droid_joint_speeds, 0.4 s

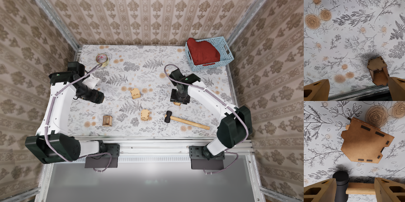R joints 31 104 80 -65 1 41, 288 -135 101, 2 -1 -100, -18 -98 1, 41. L joints 6 86 77 -76 2 22, 271 333 173, 7 -3 -100, -26 -97 1, 66. Camera 23 21 850, 33 0 -94, 2 -100 1

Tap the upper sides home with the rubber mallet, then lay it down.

[0.29, -0.29, -0.38, 0.17, 0.19, -0.97, 0.58, 0.00, 0.00, 0.00, 0.00, 0.00, 0.00, 0.28]
